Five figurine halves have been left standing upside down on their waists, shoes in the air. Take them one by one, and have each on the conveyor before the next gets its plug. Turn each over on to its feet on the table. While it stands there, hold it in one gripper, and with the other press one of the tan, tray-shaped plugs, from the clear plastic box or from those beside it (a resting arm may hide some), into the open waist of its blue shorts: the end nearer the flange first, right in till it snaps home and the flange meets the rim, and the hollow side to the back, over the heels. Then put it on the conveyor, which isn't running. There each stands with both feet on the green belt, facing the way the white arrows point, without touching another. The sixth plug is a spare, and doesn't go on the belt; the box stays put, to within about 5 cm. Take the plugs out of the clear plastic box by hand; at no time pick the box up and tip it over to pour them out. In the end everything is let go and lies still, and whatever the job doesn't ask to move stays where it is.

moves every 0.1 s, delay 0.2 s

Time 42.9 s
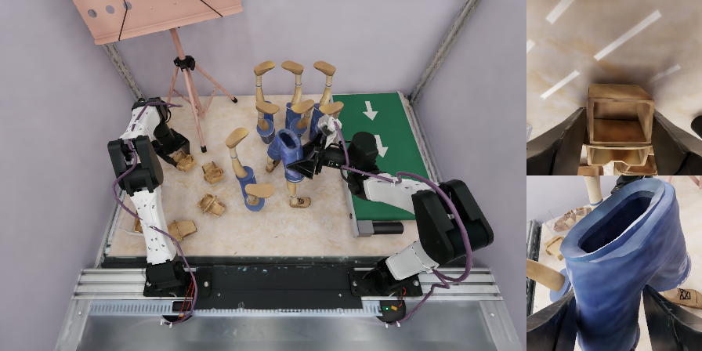C560 R512662357404500527526527593058 L413709388498600499564502577057

L502489490496500499490
L503475499502502500490
L505464509508504501490
L517445523520509503490
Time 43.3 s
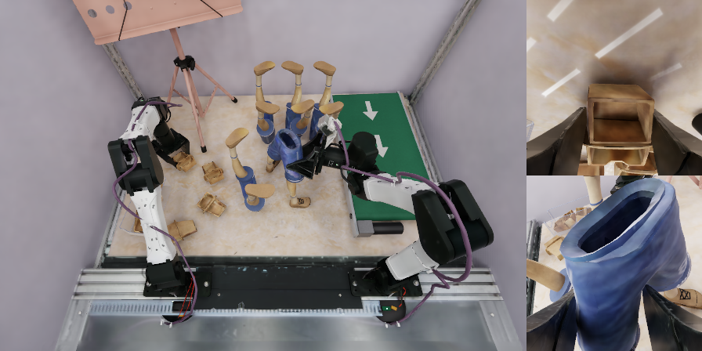C560 R512662357404500527526527593058 L413708388499600497564503577057

L529427532531513505490
L547411532540517505490
L558402533547520504490
L562402532551520502490
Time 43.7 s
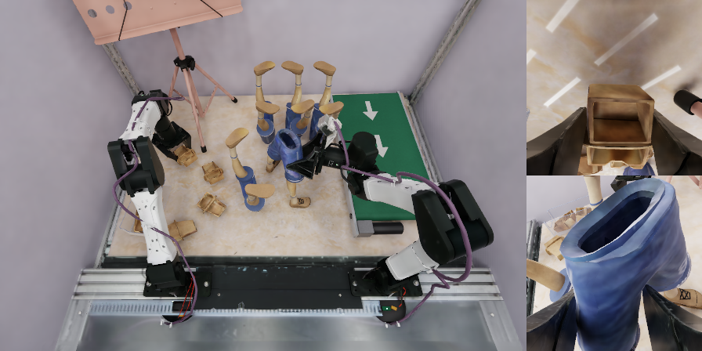C560 R512662357404500527526527593058 L418699391497600508569496572057

L562407534553519501490
L560409533554518500490
L560406532556518499490
L559399528558518498490
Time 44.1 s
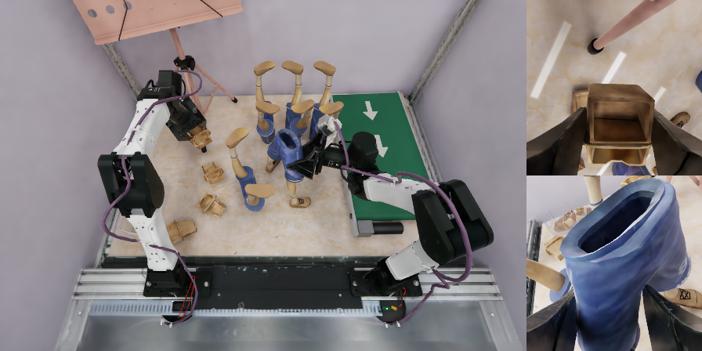C560 R512662357404500527526527593058 L438673396501588548582472549057

L558392523560519497490
L558390513561521496490
L560390504560523496490
L563397488559526498490
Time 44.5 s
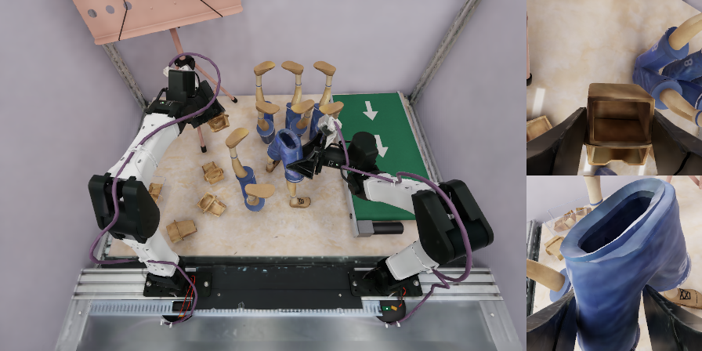C560 R512662357404500527526527593058 L456653400515559579588456516057

L566401476559529500490
L567408460558530502490
L566411449558531502490
L564419439557530501490
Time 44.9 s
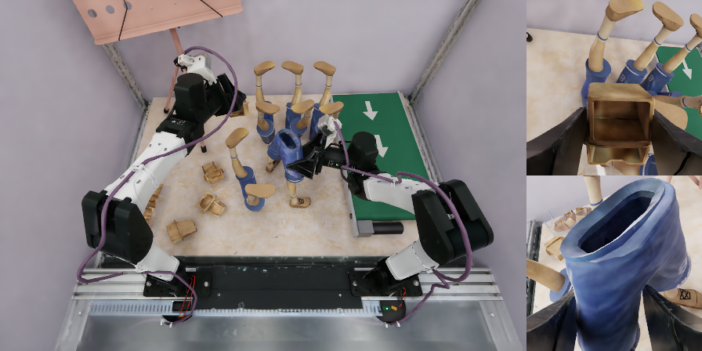C560 R512662357404500527526527593058 L475636397538522590586457474057

L562426432555529499490
L557442432549527496490
L553454433543525494490
L538469445534520493490
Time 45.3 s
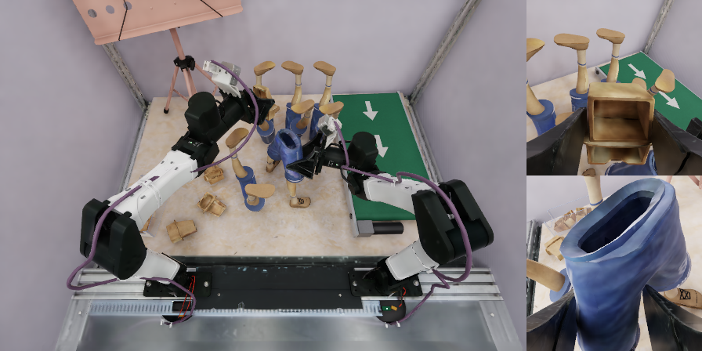C560 R512662357404500527526527593058 L497624382565490575572478435057

L527481456527515493490
L513497473519508494490
L505512485512504496490
L500516493507501497490
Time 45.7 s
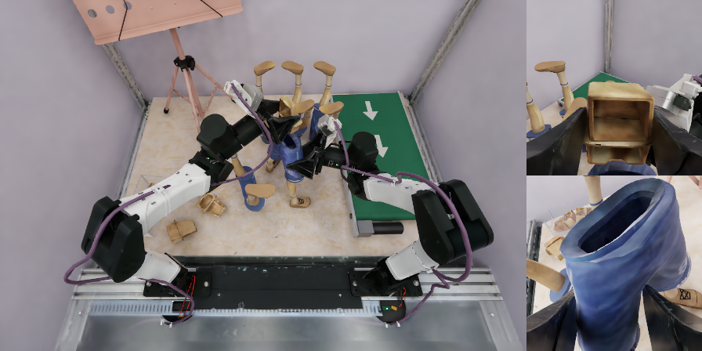C560 R512662357404500527526527593058 L512620367579473554555494417057

L498513495505501498490
L497500494506500496490
L497492494507500496490
L496489494508500495490
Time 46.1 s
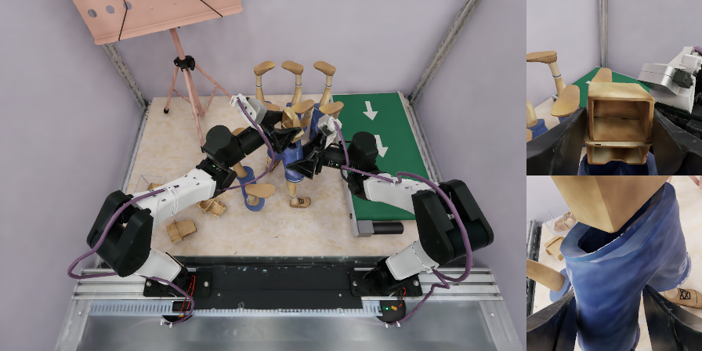C560 R512662357404500527526527593058 L513629366581474553554496416057

L496489494507500496490
L497490494507500496490
L497491494506500496490
L497491495506500497490
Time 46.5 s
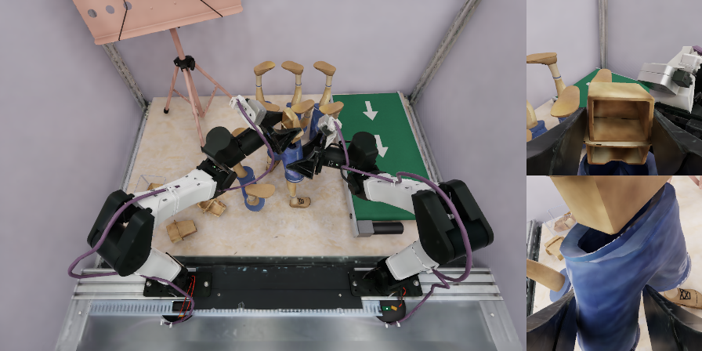C560 R512662357404500527526527593058 L513629366581473553554496416057

L498489496505500497490
L498489496504500497490
L499492497503500498490
L499495498
